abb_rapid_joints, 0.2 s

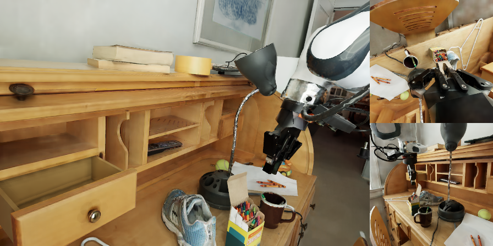R joints 13 -10 -31 -146 15 142 -7, 458 -103 219, 16 19 -97, 37 90 24, 15. Camera 359 468 451, 52 -82 -25, -83 -55 10
MoveAbsJ [12.9,-10.3,-30.5,-145.9,14.9,142.5,-6.6], vmax, fine, tool0;
g_MoveTo 15.2;

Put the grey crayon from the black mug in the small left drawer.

MoveAbsJ [11.4,3.0,-36.0,-136.7,25.5,136.6,-18.3], vmax, fine, tool0;
g_MoveTo 16.0;
